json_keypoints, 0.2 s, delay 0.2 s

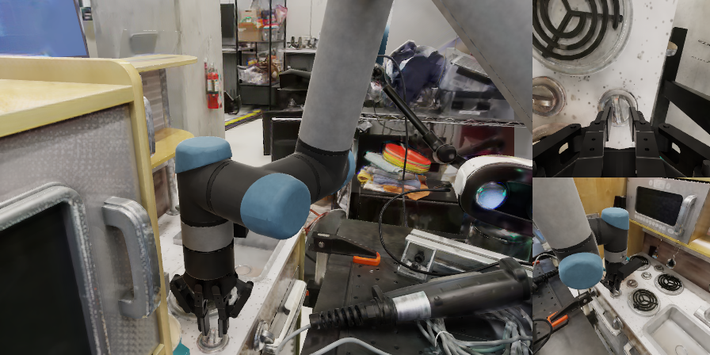R 491 -29 39, 0 0 -100, -98 -22 0, 21. Camera 224 410 483, 35 -87 -36, -93 -37 0
{"arm": {"points": [491.3, -29.2, 158.8, 510.7, -24.5, 38.7, 470.8, -33.5, 38.9]}}

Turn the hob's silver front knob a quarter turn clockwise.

{"arm": {"points": [493.8, -29.9, 154.3, 513.6, -25.3, 34.3, 473.8, -34.3, 34.4]}}
